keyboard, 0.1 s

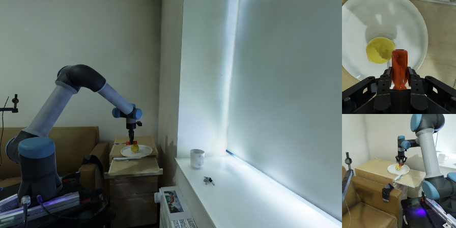R -309 400 1296, 0 100 0, 35 0 -94, 27. Camera 549, 0 13 99, 100 -2 0

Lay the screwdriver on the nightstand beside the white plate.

> a6 r4 w7 q1 x27
